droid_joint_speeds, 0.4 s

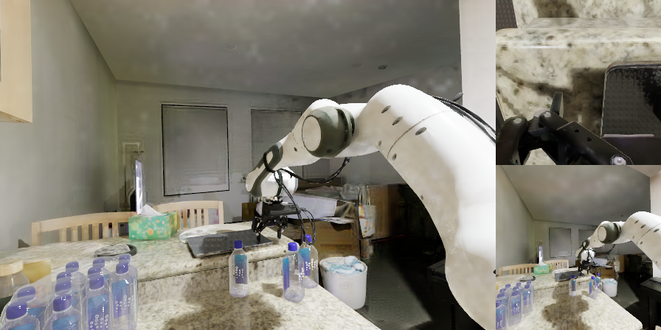R joints -21 41 -8 -81 8 134 -6, 702 -346 135, 20 -8 -98, 41 91 0, 89. Camera 41 409 439, 71 -70 1, -70 -71 -3

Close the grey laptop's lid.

[0.00, 0.00, 0.00, 0.00, 0.00, 0.00, 0.00, 0.00]
